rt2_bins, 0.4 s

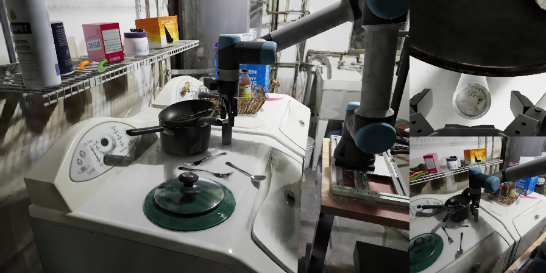R 472 201 86, 0 0 -100, 57 -82 0, 85. Camera 182 1233 467, 32 -87 -38, -94 -34 0

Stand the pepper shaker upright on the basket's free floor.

0 128 128 127 127 128 128 120
